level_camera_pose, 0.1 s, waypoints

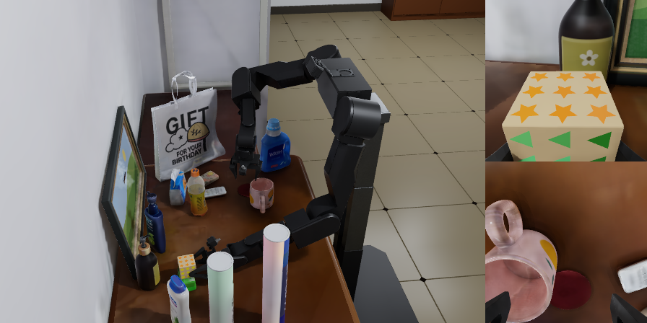R 13 1160 1591, -1 100 -2, -99 0 15, 75. L -174 1248 1189, -96 12 -26, -26 1 96, 54. Camera 1312, 0 56 83, 100 0 0
R503790648499600498401500515075 L456812547404512474474501596054

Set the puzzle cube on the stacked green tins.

R506792651500600499401500513042 L456811546404511473473500596014
